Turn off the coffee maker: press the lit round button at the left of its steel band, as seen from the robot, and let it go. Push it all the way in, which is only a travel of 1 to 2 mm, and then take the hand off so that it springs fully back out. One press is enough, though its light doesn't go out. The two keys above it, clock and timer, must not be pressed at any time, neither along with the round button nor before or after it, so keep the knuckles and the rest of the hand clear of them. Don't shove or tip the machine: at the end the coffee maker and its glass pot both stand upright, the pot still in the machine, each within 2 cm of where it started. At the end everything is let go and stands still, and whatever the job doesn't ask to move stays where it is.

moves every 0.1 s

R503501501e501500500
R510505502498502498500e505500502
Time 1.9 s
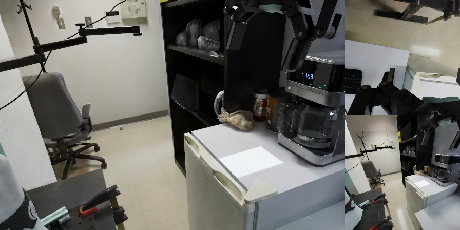C524 R525518326477597508449481584088e421441316

R521511505495504496500e511501504
R536518509492508492500e518502507
R550525514489510489500e525503512
R561531519488512486500e531505516
R569534525487514483500e536507521
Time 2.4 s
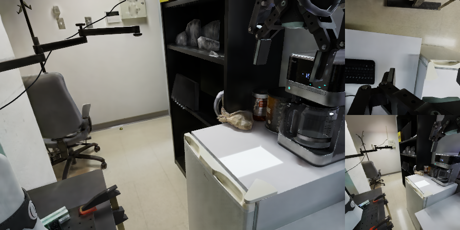C524 R539526330489599501456494590088e427442319

R575536533486514480500e539509526
R579535542487514477500e540511532
R581533553489514475500e540514538
R580529563492513472500e538517545
R578525574495511470500e535520551
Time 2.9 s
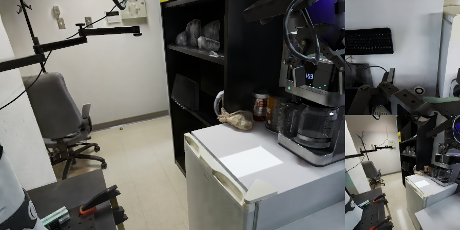C524 R566539350519598489473516595088e440446330

R572522583498508468500e530523554
R563518592501505468500e525525557
R552516600504502469500e520527558
R539513606508499471500e514529558
R526511610511496473500e509530557
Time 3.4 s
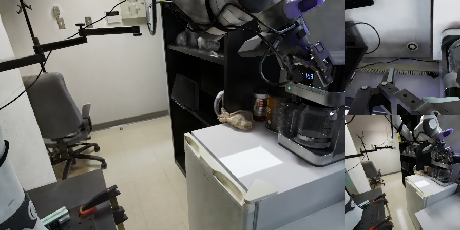C524 R583547388554584494483518597088e447454349

R514509609512494476500e504530554
R503508604513493480500e500529550
R495507596513492483500e497528545
R490505585513491486500e495526539
R489504571511492489500e495522533
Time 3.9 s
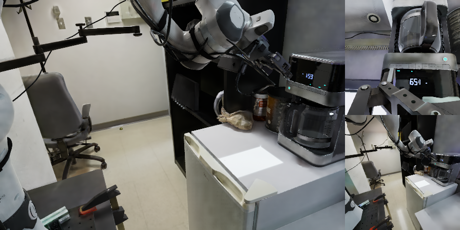C524 R580551426570570514475505597088e446462365

R490503554509493492500e496518525
R495500535506495494500e497514518
R501498518503498495500e499509511
R505496507502499497500
R506495503
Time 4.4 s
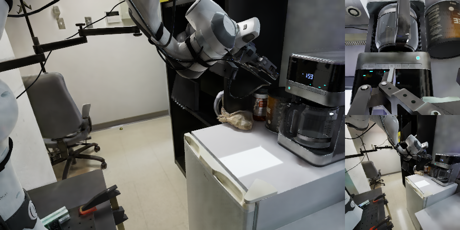C524 R576553437572566522471500596088e445466371

R506495502
R505496502
R505496502
R504497501
R504499501
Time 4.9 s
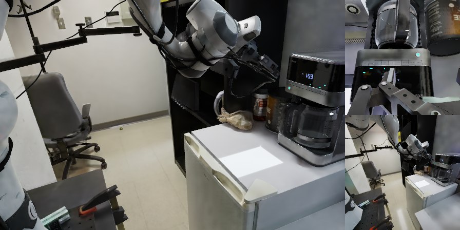C524 R577552437573565523471500596088e445466370

R502500501
R501501501
R500502502
R499501501
hold
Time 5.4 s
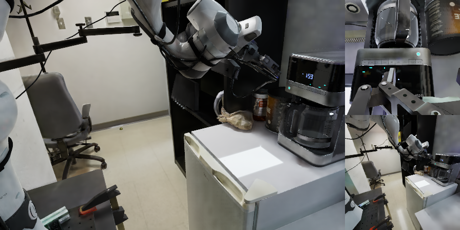C524 R578552437573564523470500596088e446467371

hold
hold
R506510503500500500460
R513520505500500500460
R520529507500500500460
R525534509500499499460
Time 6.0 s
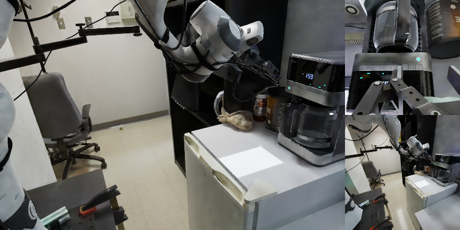C524 R580557438573565523470500595063e449470372

R529534511500499499460
R530531512500499499460
R524521511501500499460
R523514512501500499460
R521510512501500499469
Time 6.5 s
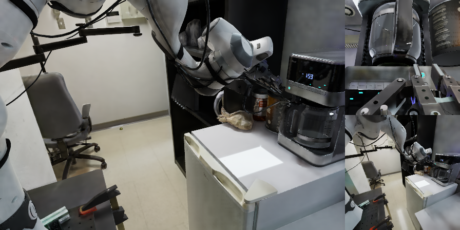C524 R588567441573565524469500595018e457479374

R520507511501500500478
R519507509500500500486
R515506506499501500495
R513504504
R511503504
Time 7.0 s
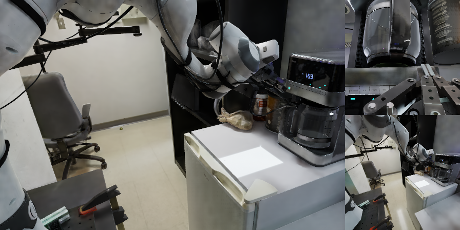C524 R594569443573564525469498595000e462484374

R509502505
R509501504497500500500
R510502504497500500500
R509502503497500501500
R507503502497500501500
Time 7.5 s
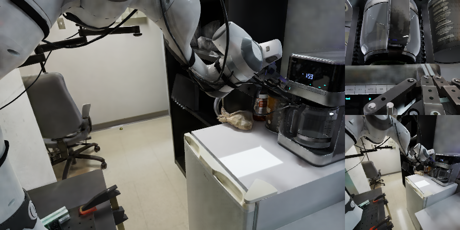C524 R596568445573563525469498595000e464486373

R504502501497500501500
R502502500497500501500
R502502500497500501500
R502502500497500501500
R502501500
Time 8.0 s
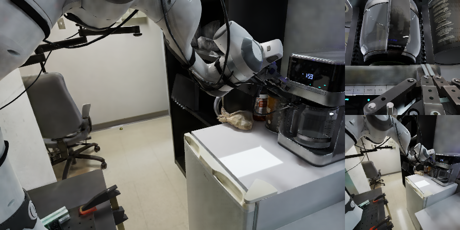C524 R597569445573564524469499595000e465487373

R502501500
R502500499
R502500499
R502500499
R502500499
R502500499
R502500499
R493498496
R483497493
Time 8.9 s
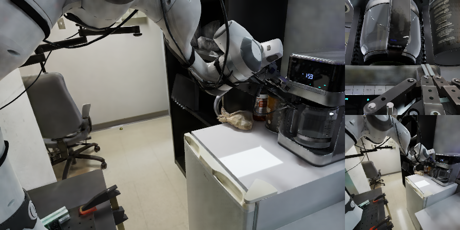C524 R597569445572565524469500595000e464486373

R468484487
R453472482
R442457479501501501540
R436448477502502502540
R445460478502502503540
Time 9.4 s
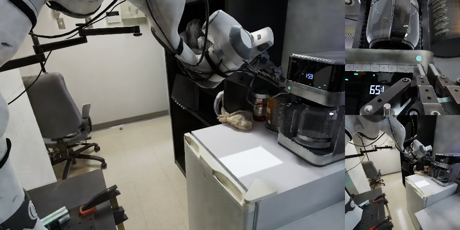C524 R589557443575562523468503595015e455478375

R456477480502501504540
R467495482502501504540
R476503484501501504540
R480504487501501503540
R482502491502500503540
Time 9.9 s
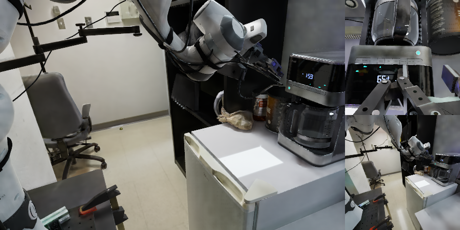C524 R583553440574563523469502595058e449471373

R483501492502500502534
R487503491501501502526
R491506491500501502517
R495507494500501502509
R499506497
